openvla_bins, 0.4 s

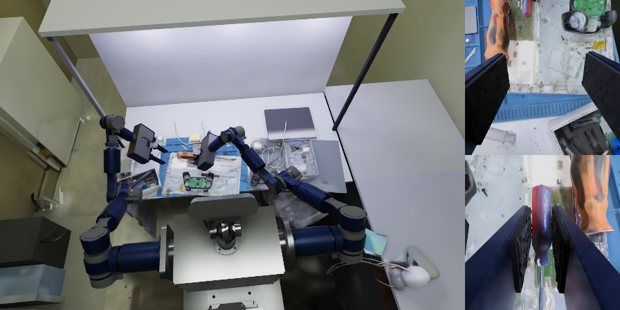R -179 32 1373, -50 35 79, 11 -88 46, 14. L -325 8 1295, 54 44 72, -3 87 -50, 54. Camera 1258, -1 -50 -86

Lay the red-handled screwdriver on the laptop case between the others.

123 132 133 128 127 127 0 128 128 128 128 128 128 160
